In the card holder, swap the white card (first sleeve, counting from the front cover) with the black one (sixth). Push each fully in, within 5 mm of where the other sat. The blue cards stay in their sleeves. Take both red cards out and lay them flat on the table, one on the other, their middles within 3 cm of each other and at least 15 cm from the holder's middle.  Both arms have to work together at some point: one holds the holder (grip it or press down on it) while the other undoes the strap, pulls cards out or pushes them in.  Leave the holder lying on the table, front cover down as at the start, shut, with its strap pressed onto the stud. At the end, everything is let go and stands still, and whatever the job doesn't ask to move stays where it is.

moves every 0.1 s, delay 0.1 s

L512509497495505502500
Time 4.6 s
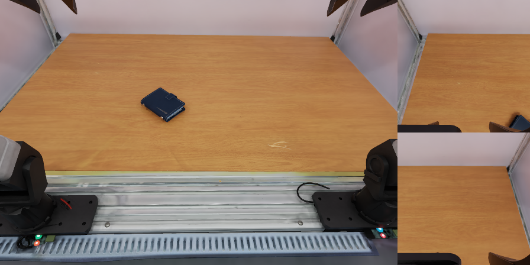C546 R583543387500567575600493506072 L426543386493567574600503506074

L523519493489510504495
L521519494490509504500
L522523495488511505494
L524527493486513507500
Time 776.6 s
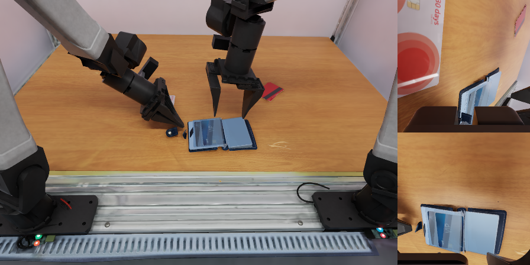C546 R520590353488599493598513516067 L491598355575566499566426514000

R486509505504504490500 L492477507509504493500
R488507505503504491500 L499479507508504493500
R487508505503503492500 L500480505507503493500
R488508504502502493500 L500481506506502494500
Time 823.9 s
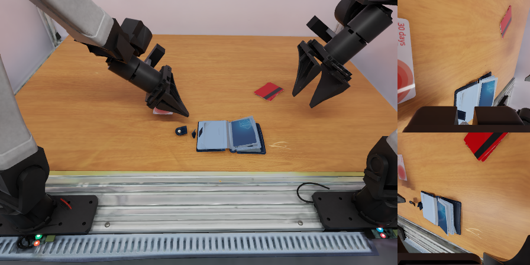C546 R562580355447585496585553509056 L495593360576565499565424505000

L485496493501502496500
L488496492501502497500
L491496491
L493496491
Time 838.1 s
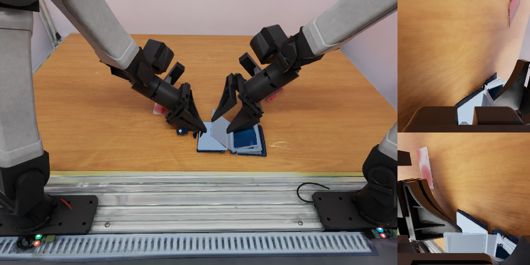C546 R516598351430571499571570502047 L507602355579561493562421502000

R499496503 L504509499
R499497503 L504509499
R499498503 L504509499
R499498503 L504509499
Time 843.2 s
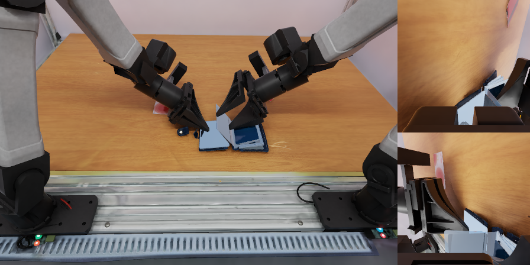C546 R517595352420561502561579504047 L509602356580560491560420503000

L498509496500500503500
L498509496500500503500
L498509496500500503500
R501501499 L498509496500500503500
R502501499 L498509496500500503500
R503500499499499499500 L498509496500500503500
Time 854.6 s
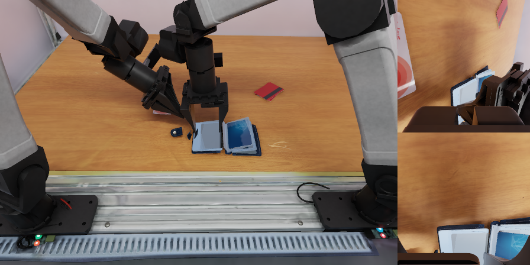C546 R509600351515599496599485502058 L494592357578562493563422499000

R501503498
R501502498
R501502498
R501502498
R501502498
R501501498
R501501498
R501501498
R501501499
R501501499
R501501499
R501501499
R501501499
hold
R502501499
R502501499500500501500
R503501499500500501495
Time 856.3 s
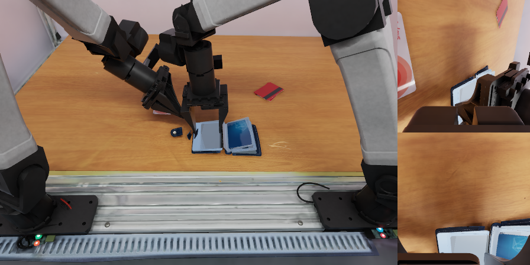C546 R509601351516599495599484502057 L494592357578562493562422499000

R505501498500500501495
R506501498501500501493
R508500498
R509500498
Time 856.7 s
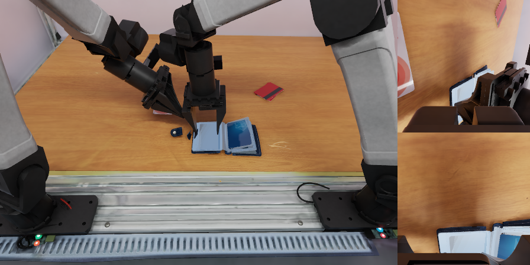C546 R509602351514599496599486502050 L494591357578562493562421499000

R509500498
R509500498500499499495
R510500498500499499495
R511500499500499499493
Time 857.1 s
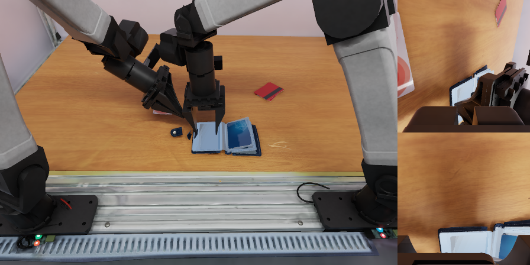C546 R508602351513599496599487502045 L494591357578562493562421499000

R512500499
R511500499
R510499500
R510499500
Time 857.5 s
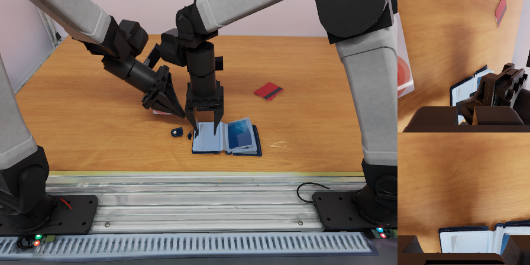C546 R508602351512599496599488501038 L494591357578562493562421499000

R510499500
R509499499
R507499501
R505499502
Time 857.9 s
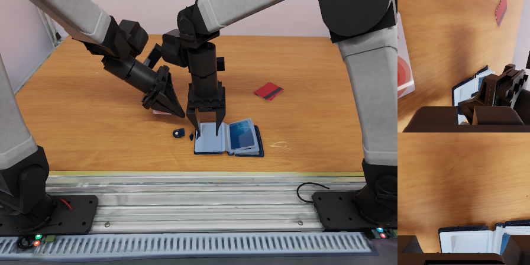C546 R510602350513599496599487502038 L494591357578562493562422499000

R504499502
R504499502
R503499502
R503500502
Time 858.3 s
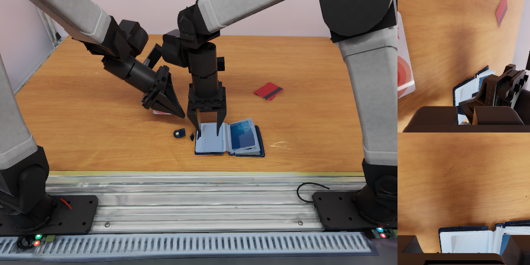C546 R510602350513599496599487503039 L494592357578562493562422499000

R502500502
R502499502
R501500502
hold
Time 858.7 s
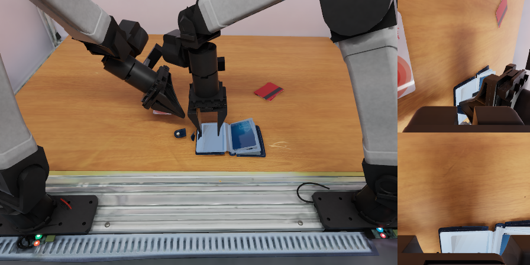C546 R511602350514599496599487504039 L494592357578562493562422499000

hold
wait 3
R499496501
R499493501
R499492502501501501507
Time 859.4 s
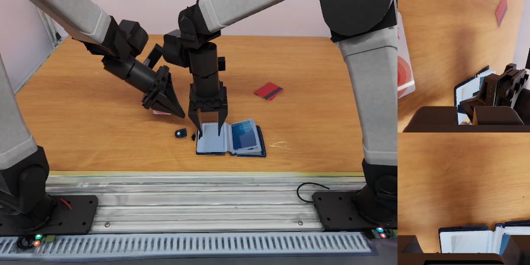C546 R512602350515599496599485503039 L494592357578562493562422499000

R495492502501501505507
R490491500501500508510
R489491499501500509506
R488490500501500510510
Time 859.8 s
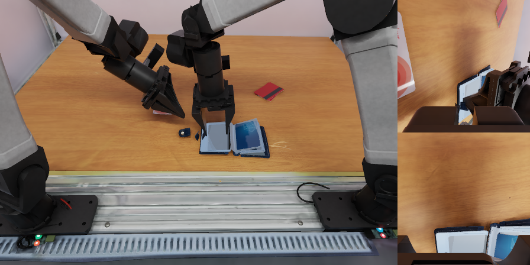C546 R515601350518598496598482503049 L494592357578562493562422499000

R486489500500500511507
R485489500500500511505
R482489500500500510500
R482489499500499510500
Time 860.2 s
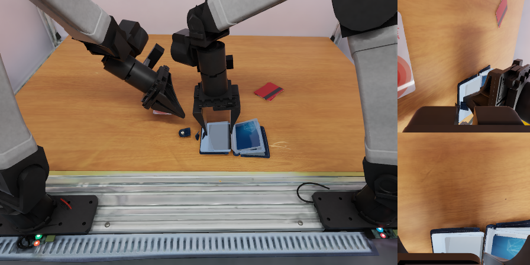C546 R516601351516599496599484502057 L494592357578562493562422499000

R481489499500499510500
R482489498500500510500
R481489498500500510500
R484490498499500508500
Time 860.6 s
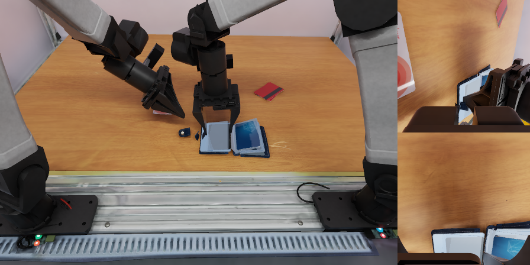C546 R515601351514599498599486503057 L494592357578562493562422499000

R488493497499500506500
R490496498499500504500
R493497500
R495497501
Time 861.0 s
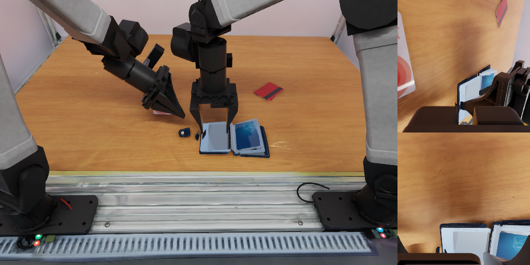C546 R513600350510599496600491502057 L494592357578562493562422499000

R496497502
R497497503
R497498503
R498498502
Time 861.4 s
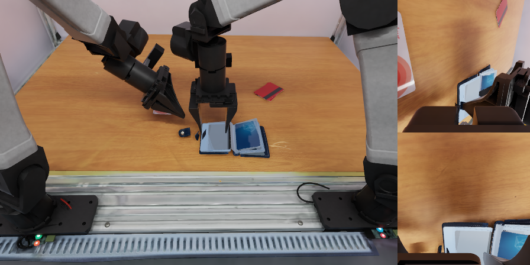C546 R512599351508600496600492502057 L494592357578562493562422499000

hold
hold
hold
hold
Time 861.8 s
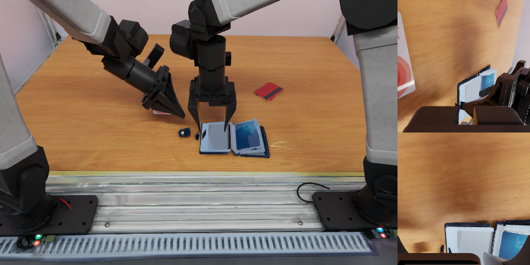C546 R512599351508600496600492502057 L494592357578562493562422499000

R504500498501501500500
R506499497501501502500
R506500496
R511503493498502501500
R515507492497503500500
R514510491497502500500
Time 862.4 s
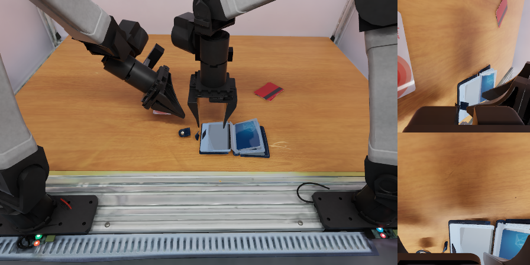C546 R511596351503600500600497502057 L494592357578562493562422499000

R511510493497502501500
R509509495497502501500
R510509495497501499500
R509508495497501499500
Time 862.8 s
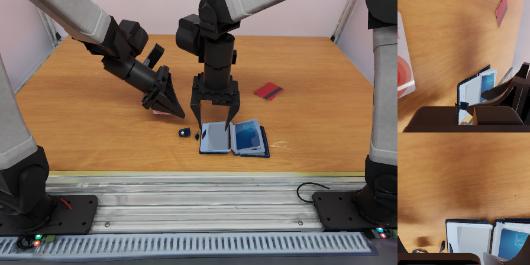C546 R512597350501600500600499501057 L494592357578562493562422499000

R509507495497501499500
R509507495497501498500
R509507495497501498500
R508506496497501498500
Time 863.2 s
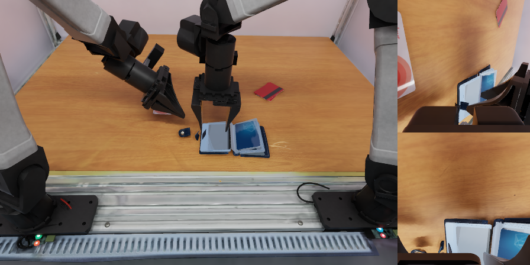C546 R513598350501600499600499501057 L494592357578562493562422499000

R505505497
R502503499
R501502499
R501502499
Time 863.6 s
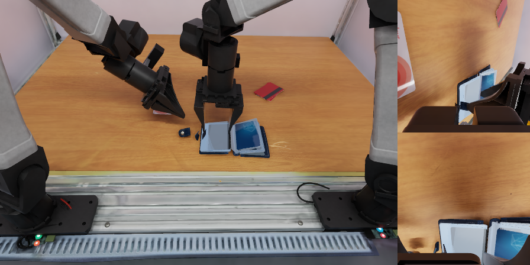C546 R514599349502600497600498500057 L494592357578562493562422499000

R501502499
R501502499
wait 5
R501503500
R502505499
R502506499499500499500
R502506499
R500505501
R500504501
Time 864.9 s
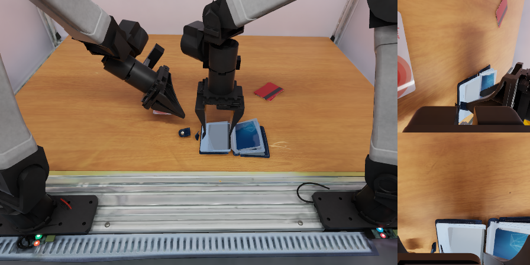C546 R515599349502600496600498500057 L494592357578562493562422499000

R500504501
R500504501
R500504501
R500503500
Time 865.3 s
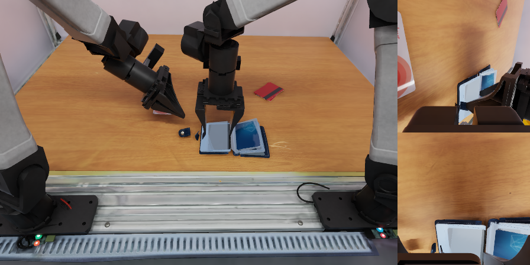C546 R515600349502600497600498500057 L494592357578562493562422499000

R500503500
R500503500
hold
hold
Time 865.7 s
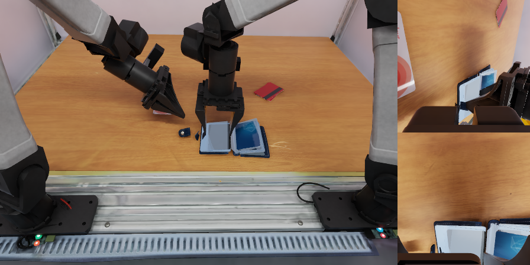C546 R515600349503600496600497500057 L494592357578562493562422499000

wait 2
R498499500
R496499501
R496499501
R496499501
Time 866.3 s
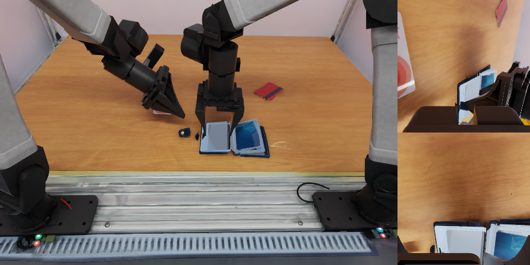C546 R515601349503600496600497500057 L494592357578562493562422499000

R496499501500500499500
R496500501
R495501501
R495499502500500499500
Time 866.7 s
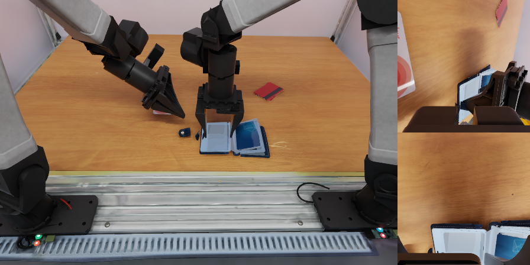C546 R516602348504600494600496500057 L494592357578562493562422499000

R495500502
R495502502
R495502502
R495501502
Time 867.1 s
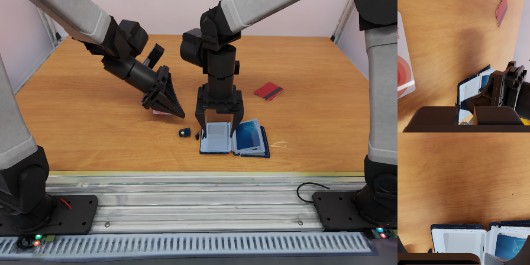C546 R516602348505600494600495500057 L494592357578562493562422499000

R495501502
R495501502
R495501502
R496502502
R496502502
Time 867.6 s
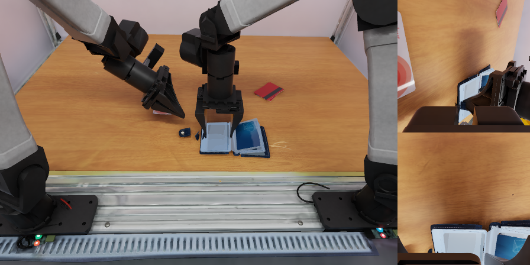C546 R516602348505600493600495500057 L494592357578562493562422499000

R496501502
R496502502
R496502502
R496501502
R496501502
R496502502
R496502502
R496502502
R496498502
R497495503502500501500
R497492504503500502500
R497490504504500503500
R495488505504500503500
R494487506504500503500
R494489506504500504500
R494490506504501504500
R494490506504501503500
R494490505504500503500
R494490506504500503500
R494490506504500504500
R494490506504501504500
R494490505504501503500
R496490504503500502500
R497490503502500502500
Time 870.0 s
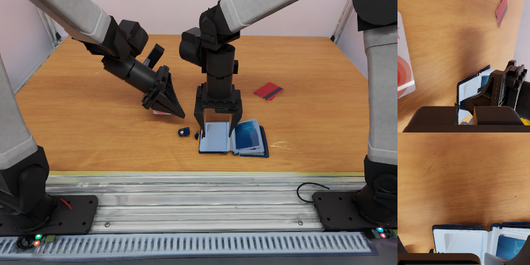C546 R515602349504600494600496500057 L494592357578562493562422499000

R497491502
R499494501
hold
R502501498
